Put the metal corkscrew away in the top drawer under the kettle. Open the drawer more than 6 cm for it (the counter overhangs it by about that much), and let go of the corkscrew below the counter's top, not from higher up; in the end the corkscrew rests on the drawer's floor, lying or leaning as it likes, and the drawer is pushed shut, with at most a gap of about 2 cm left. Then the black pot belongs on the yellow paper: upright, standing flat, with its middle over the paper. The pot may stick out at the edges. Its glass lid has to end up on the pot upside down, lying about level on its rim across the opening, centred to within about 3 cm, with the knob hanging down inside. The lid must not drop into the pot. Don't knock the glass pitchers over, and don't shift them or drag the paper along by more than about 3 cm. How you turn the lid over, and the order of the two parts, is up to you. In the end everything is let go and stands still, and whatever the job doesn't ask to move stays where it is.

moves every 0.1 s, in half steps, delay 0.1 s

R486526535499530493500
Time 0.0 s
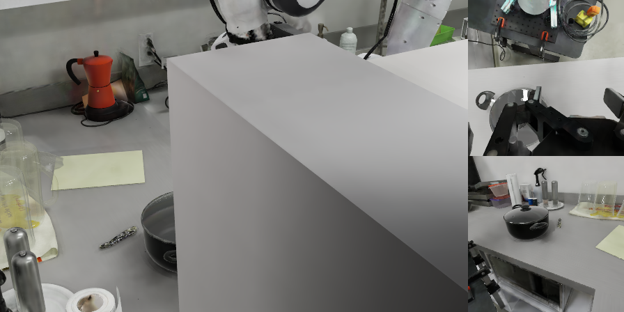C528 R524655580530595504538493408088e610575632

R471552568495560486500
R463572598492584480493
R459580609488598476493
R469578605488602476492
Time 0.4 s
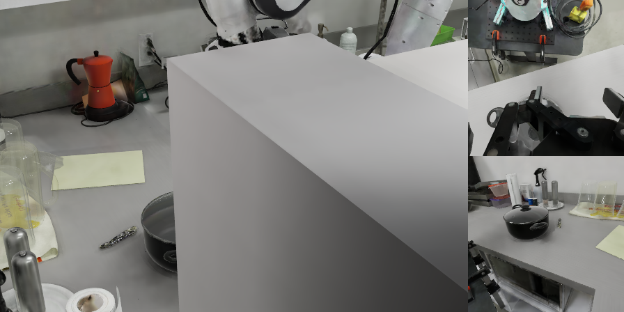C528 R521662590536593495511490401083e609575632

R477574595488604476500
R484566589488604476494
R488562584488602476500
R491558582488602476493
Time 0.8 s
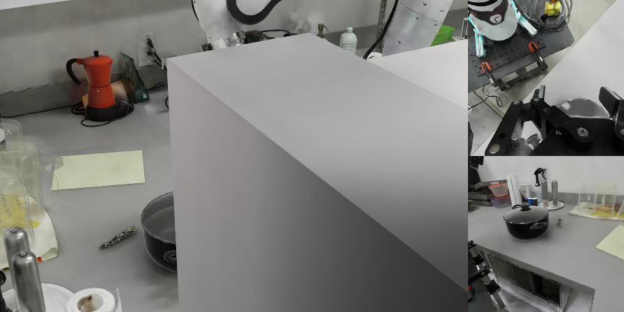C528 R517673607539587470459487410076e605575632

R494556579488604476500
R497552579488604476494
R499550578485604475500
R500546576484602474495
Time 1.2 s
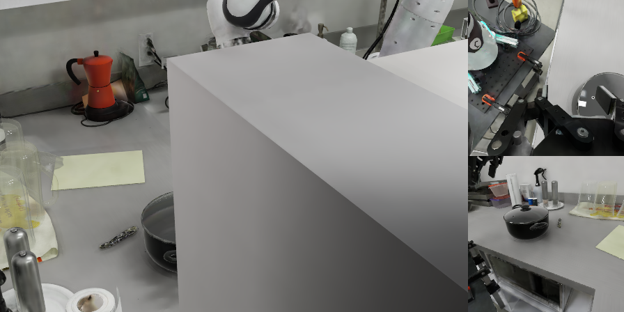C528 R517682621527580447418491443069e605575633

R500544576482602475500
R500540576481602474494
R501540578481602474500
R503538579478602474494
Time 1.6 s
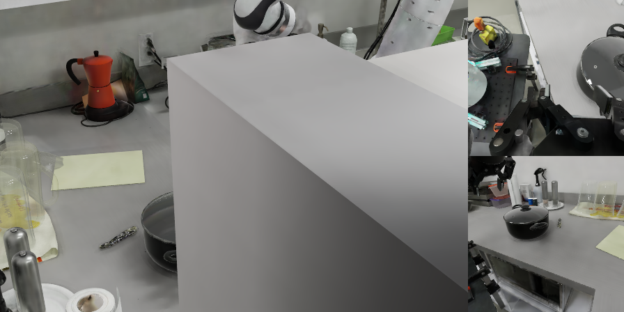C528 R518689634506573432400500492063e605575634

R503536582475602474500
R505534585474602475494
R508534588473602474500
R511534591470600476493
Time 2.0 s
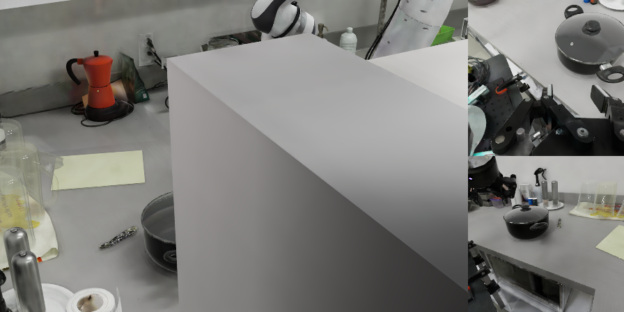C528 R519695647478566428410514541056e606575635

R512532592468600478500
R516534597465600478494
R520534601464600479500
R526534604461598479495
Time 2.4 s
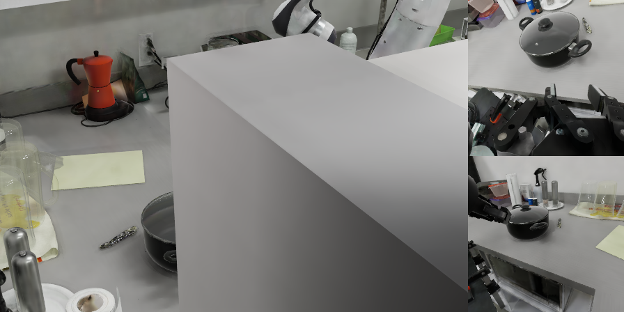C528 R521700661450560437443532576049e606575636

R532536607460598480500
R537538610457596483494
R543540613457596486500
R550544618455596487494
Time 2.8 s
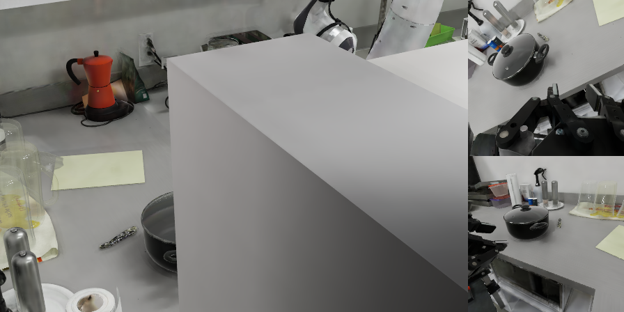C528 R526704678428554457488551585043e605575638

R557546619454594488500
R562552620451594491494
R568556623449594493500
R573564629448592497493
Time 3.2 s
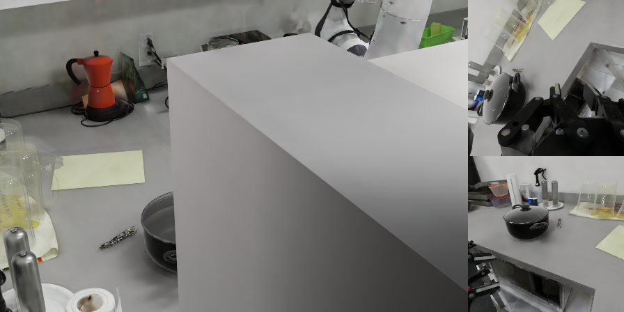C528 R534711694416551484529569566037e600576644

R579568632448590500500
R582580632446588504494
R584590632445588505500
R585608629445586508495
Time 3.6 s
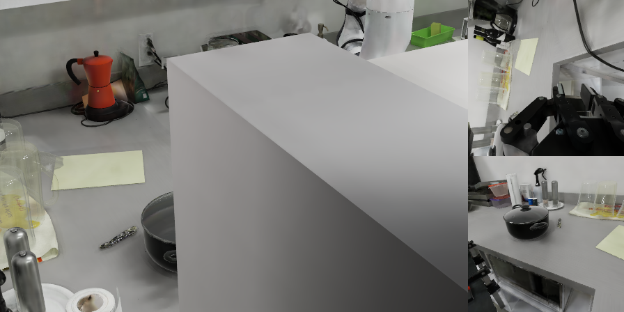C528 R545719712414550512551582526030e590579655

R585622626444584511500
R578640616446578512494
R571654606447574514500
R560668591449568515494
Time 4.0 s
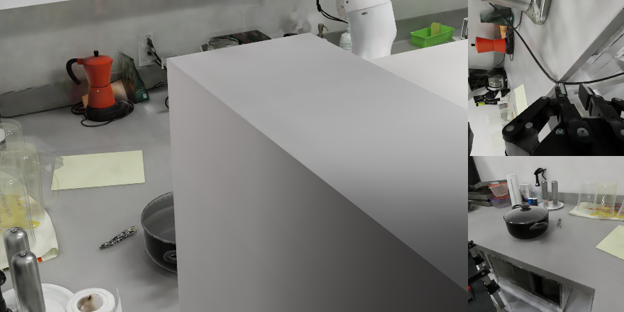C528 R558734729423552536548585480023e575590673

R552676583450566517500
R532630558464546514500
R517582539480526511500
R506536527491512508500
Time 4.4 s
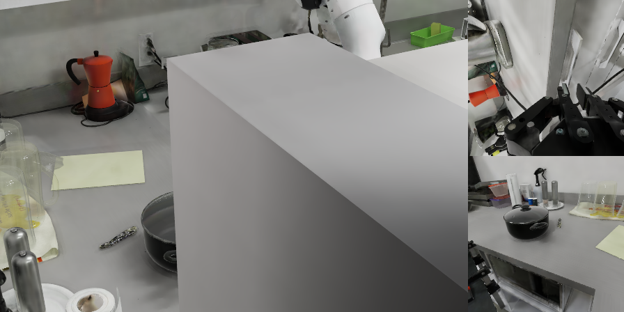C528 R565756738432558545534579449019e567607689

R503508524497508506500
R499494523501506504500
R501492518501506504500
R501494513
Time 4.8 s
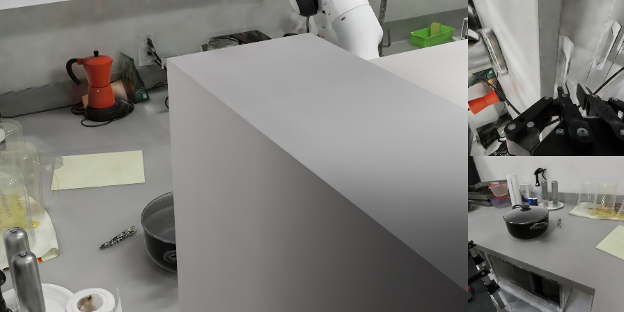C528 R566759740433558545531578446019e566611692

R498496507
R497496503
R497498500
hold
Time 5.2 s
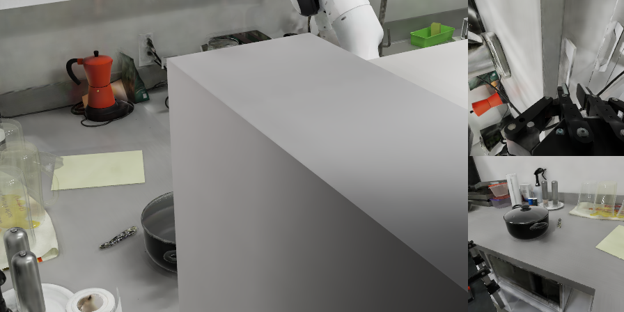C528 R566759741433557547529579445019e567611692

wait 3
R480520505501496501500
R460540513500492506500
R453552514500490506500
R451570515498490504500
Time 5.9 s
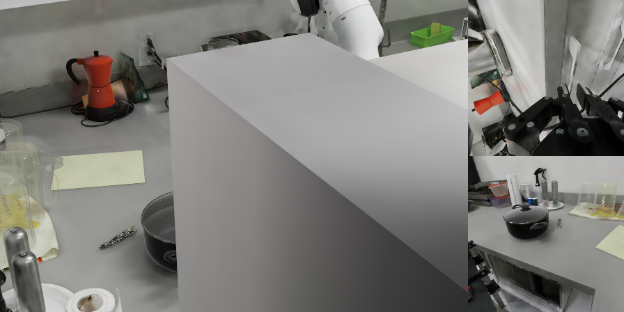C528 R562759742431555546528580446019e566612693

R454576515497490503500
R463572513497492503500
R467566514497494503500
R474556516
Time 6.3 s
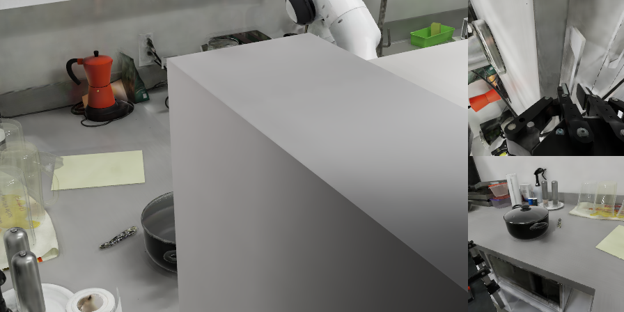C528 R554766745428554543528580447019e564619696

R478548515
R485540511497496500500
R488534511
R488530511
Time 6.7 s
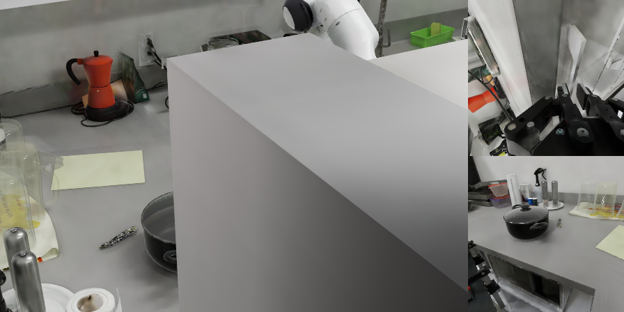C528 R550771746426553542528580447019e562624698

R490530510
R488530508
R488530508
R491528508
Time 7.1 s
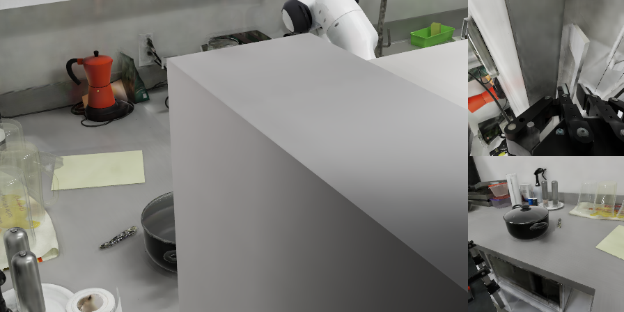C528 R548773748426553542527580447019e562626698

R497526506
R500522503
R503520503
R503520503
